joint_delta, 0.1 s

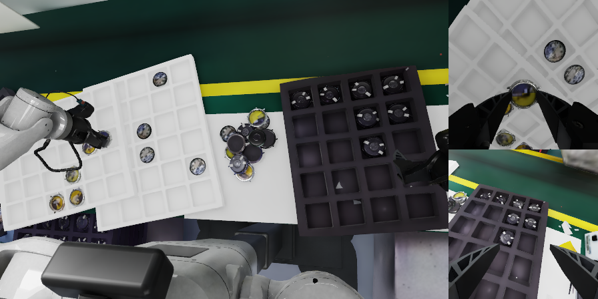R joints -9 39 -13 -127 58 31 26, 263 -415 146, 54 20 -82, 38 -92 2, 89. L joints -63 -20 93 -110 -85 54 -9, 305 404 87, 1 3 -100, -49 -87 -3, 53. Camera 143 -197 865, 15 27 -95, 4 -96 -27

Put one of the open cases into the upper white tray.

L500498498502499499499483
